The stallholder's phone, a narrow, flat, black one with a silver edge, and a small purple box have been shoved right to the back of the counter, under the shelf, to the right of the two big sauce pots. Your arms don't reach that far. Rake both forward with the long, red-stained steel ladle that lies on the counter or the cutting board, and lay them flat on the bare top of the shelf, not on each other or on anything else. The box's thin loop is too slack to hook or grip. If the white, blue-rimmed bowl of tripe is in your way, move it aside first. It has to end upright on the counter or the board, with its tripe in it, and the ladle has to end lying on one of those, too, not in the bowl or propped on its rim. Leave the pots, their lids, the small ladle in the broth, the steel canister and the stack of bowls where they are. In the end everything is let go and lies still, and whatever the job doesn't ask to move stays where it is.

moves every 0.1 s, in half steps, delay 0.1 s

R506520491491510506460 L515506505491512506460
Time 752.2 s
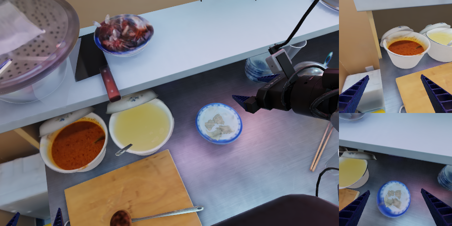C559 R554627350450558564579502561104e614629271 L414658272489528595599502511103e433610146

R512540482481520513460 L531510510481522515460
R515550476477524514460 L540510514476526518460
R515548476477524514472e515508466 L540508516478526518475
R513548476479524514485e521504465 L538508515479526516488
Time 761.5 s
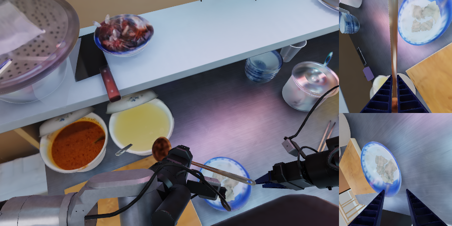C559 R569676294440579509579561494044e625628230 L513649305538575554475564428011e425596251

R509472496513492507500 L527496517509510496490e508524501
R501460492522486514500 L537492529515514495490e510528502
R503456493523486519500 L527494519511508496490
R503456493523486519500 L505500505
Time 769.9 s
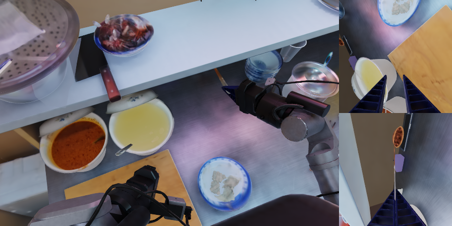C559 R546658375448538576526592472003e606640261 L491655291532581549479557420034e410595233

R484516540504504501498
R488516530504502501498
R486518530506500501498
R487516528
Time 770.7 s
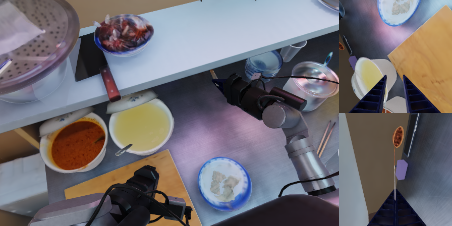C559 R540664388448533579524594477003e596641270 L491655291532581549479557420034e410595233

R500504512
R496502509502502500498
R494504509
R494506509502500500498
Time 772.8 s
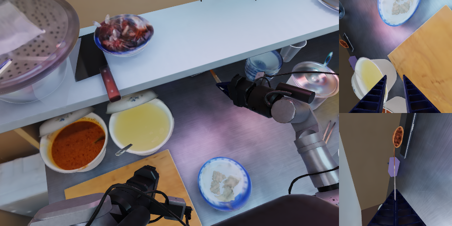C559 R545666383445543572534590472003e602637271 L491655291532581549479557420034e410595233

R540500459500492492498
R540500459500492492498
R546500450501490492498
R550504452501492492498
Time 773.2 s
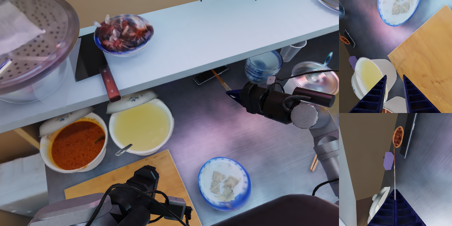C559 R553666373442546568541588476003e611635264 L491655291532581549479557420034e410595233

R550504452502492490498
R552502451502492490498
R551502455501492492498
R552502453501494492498
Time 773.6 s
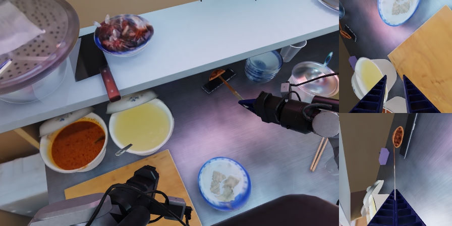C559 R563666363441548564548585480003e618633256 L491655291532581549479557420034e410595233

R554502451502494490498
R551504455502494490498e516494458
R551502457501496492498e512496459
R554500453503496493498
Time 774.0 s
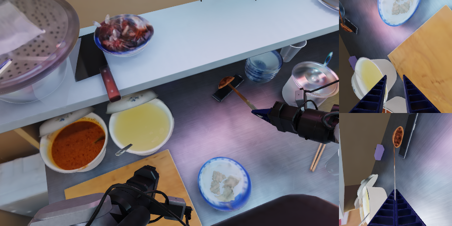C559 R573667353441551562554582484003e622631247 L491655291532581549479557420034e410595233

R549502458503496493498
R549502458501496492498
R551502457501496492498
R539502469
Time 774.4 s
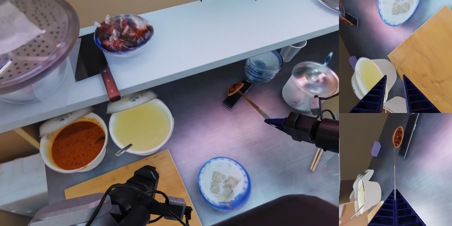C559 R583667344441553561559580489003e625629239 L491655291532581549479557420034e410595233

R533502474501500496498
R532500473503498494498
R531502475501498494498
R519500483
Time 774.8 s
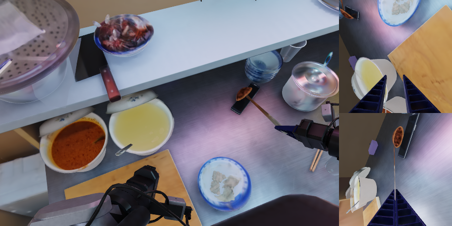C559 R589667339442554561562578490003e626628234 L491655291532581549479557420034e410595233

R509476494504500503498
R504452499507502505498
R502466500
R502490498
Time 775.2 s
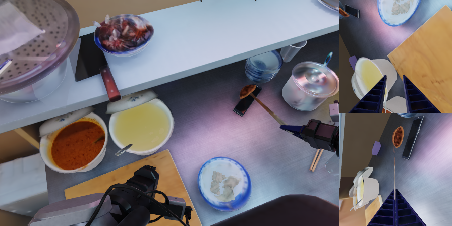C559 R591662337442551563561579492003e627627232 L491655291532581549479557420034e410595233

hold
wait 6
R472496509497502506498
R442490517494504509498
R427486521496502509498
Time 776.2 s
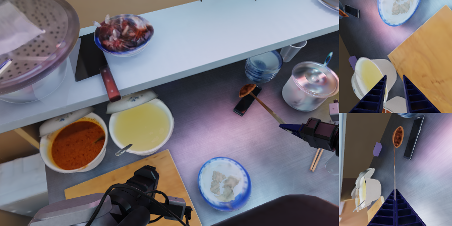C559 R588661338442551563559580489003e627627232 L491655291532581549479557420034e410595233

R429486521498502510498
R431488521498502512498
R429488519496502511498
R429488519496502511498
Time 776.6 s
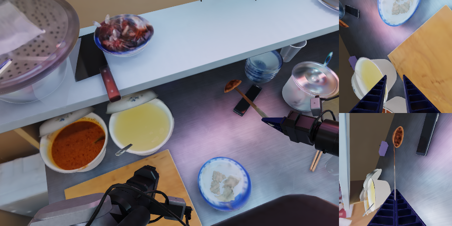C559 R574658343439548563551584485003e625629236 L491655291532581549479557420034e410595233

R429486521498502512498
R431488521496502509498
R429488519496502509498
R427484521498504512498e472526531
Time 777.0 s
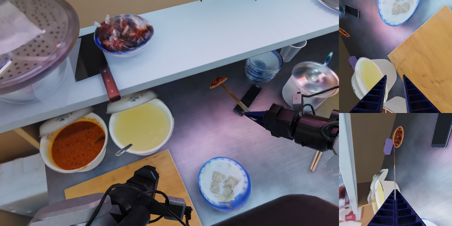C559 R560656347437546563544588480003e622632242 L491655291532581549479557420034e410595233

R429486519498504512498e466528530
R429484519496502511498
R429486521496502511498
R429486521498502512498
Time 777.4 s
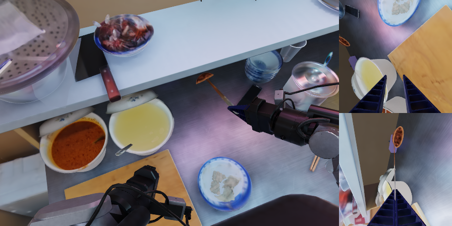C559 R546654351436543564536590476003e616637249 L491655291532581549479557420034e410595233

R429486519498502512498
R429486521496504511498
R429486521496504511498
R430494523498502512498
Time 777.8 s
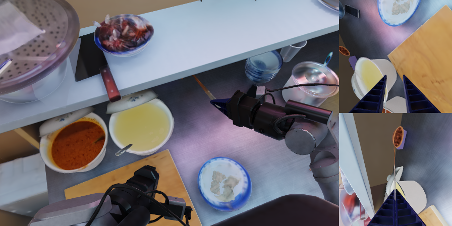C559 R532651355435539565527592472003e607641255 L491655291532581549479557420034e410595233

R433500530500502510498
R437504533502502511498
R446514539506502511498
R457528545508502510498
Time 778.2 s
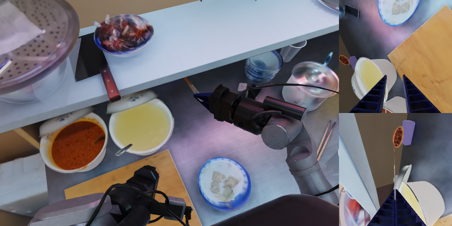C559 R519651362433533566519594472003e598645261 L491655291532581549479557420034e410595233

R463532544509500508498
R476520528505500505498
R488520522504500503498
R487518524508500501498
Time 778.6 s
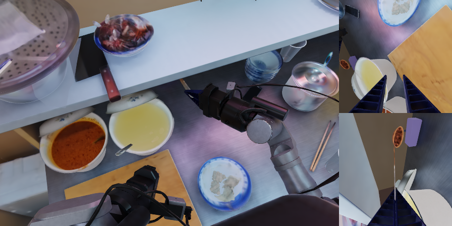C559 R513656369431526568514596477003e592645264 L491655291532581549479557420034e410595233

R489520524506500501498e479500512
R488516520504500503498
R492512519504502503498
R495510513
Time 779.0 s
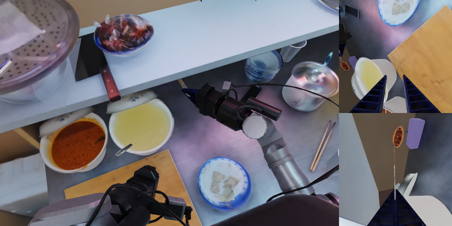C559 R511660373431522569512597481003e588645266 L491655291532581549479557420034e410595233

R494508509504500501498
R494506509
R494506509
R494504509502500500498
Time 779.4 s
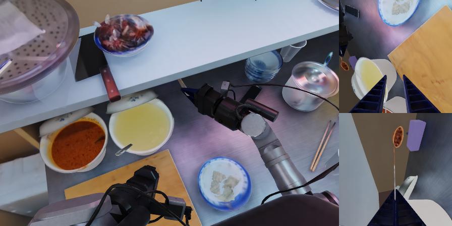C559 R510662376431520570512598483003e586645267 L491655291532581549479557420034e410595233

R492504509504498503498
R497504506
R499502504
hold
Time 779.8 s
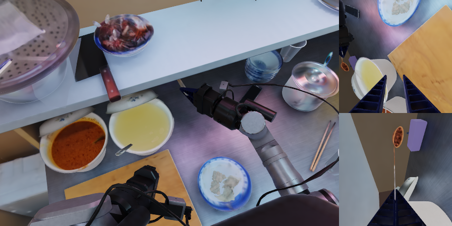C559 R509663377431518570510598484003e585645269 L491655291532581549479557420034e410595233

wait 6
R498512512491500494498
R496524524480500490498
R511508496484496489498
R529494463490490488498
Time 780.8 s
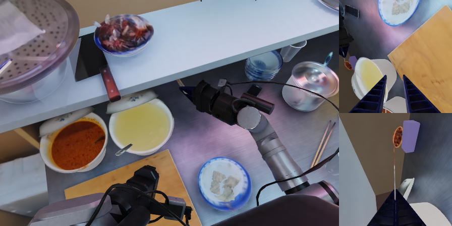C559 R509665379431527567515596476003e586643272 L491655291532581549479557420034e410595233

R541494445492488488498
R545492443492488488498
R537492456494490489498
R537498456500492492498
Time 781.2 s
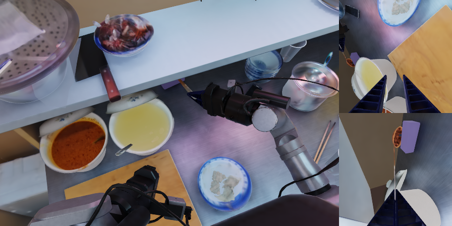C559 R517662369429536560524593473003e597641269 L491655291532581549479557420034e410595233

R543502447501492494498
R547508446501492492498
R549506446501492492498
R551504445501492492498
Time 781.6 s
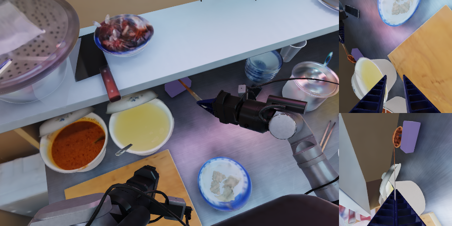C559 R525662359427539556530592476003e606639263 L491655291532581549479557420034e410595233

R551506449501492492498
R552506449501492492498
R554506449503492493498
R554506451503492493498e527492452
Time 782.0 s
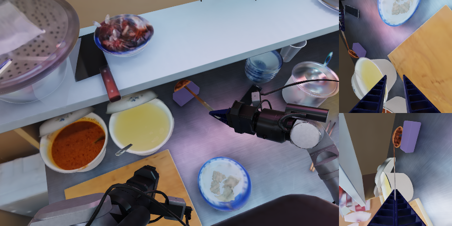C559 R535662349425541552536591480003e614637254 L491655291532581549479557420034e410595233

R554506451501492492498
R556506452502494490498
R553506457504494491498
R553504457503494493498
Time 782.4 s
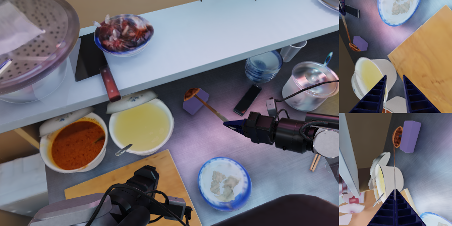C559 R545662339425544549543589486003e620634245 L491655291532581549479557420034e410595233

R558504454503494493498
R543506467501496492498
R540504471501498494498
R541502469503496494498
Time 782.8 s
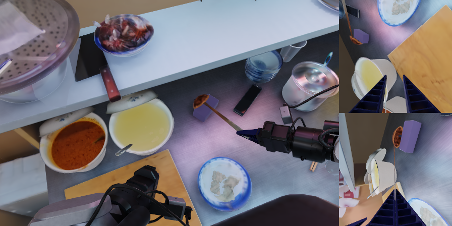C559 R555662331425546547547588490003e623631238 L491655291532581549479557420034e410595233

R535504474501498494498
R517466487502498500498
R505428495503500505498
R502448502
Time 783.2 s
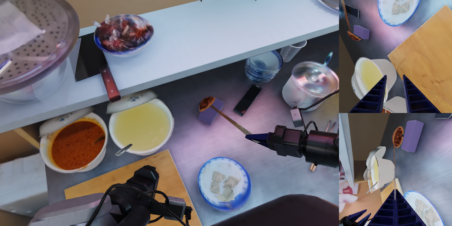C559 R560658327425546547548587492003e625629234 L491655291532581549479557420034e410595233

R500486498e498504500
R500502498e494506499
hold
hold
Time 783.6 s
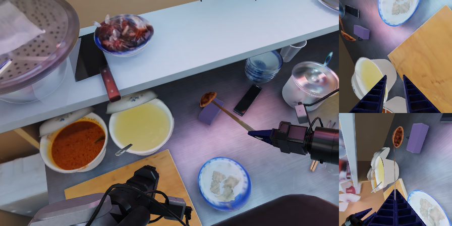C559 R560654327424545548548588493003e625628233 L491655291532581549479557420034e410595233

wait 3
R520510479506502503498
R540522461509504506498
R552530453507508505498
R551530457509508506498
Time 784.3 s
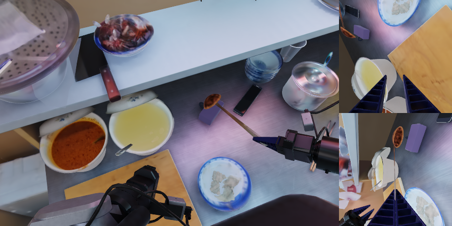C559 R565656322424540551545589497003e623630225 L491655291532581549479557420034e410595233

R549532456509508506498
R549534456507508505498
R547538456507506503498
R547540458507506503498
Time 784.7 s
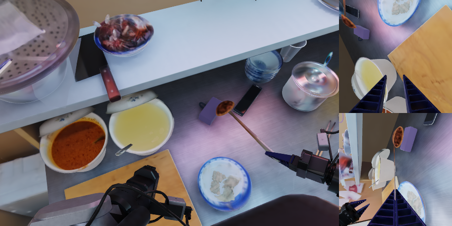C559 R574663313425533557542591503003e616632213 L491655291532581549479557420034e410595233

R547540458507508505498
R544542460507508505498
R542546461505506505498
R537542464505506505498
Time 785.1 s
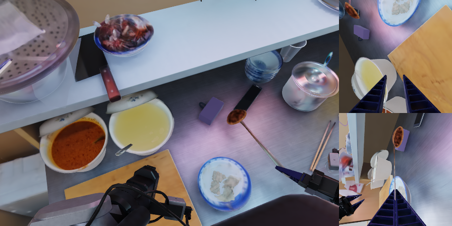C559 R583671305426527562540592507003e610634208 L491655291532581549479557420034e410595233

R525526476503504505498
R515524487
R512528490504502503498
R510528490
